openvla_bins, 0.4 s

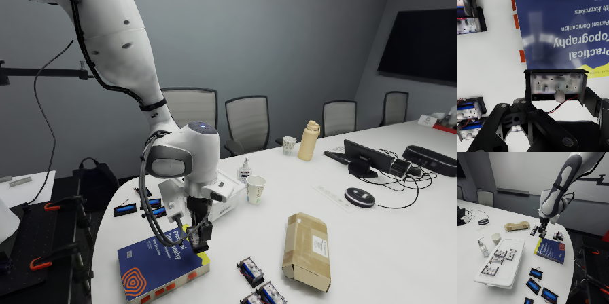R -90 247 667, -9 89 45, -41 -44 80, 70. Camera 664, 8 -89 -45

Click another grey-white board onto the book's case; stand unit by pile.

168 140 113 129 118 122 87
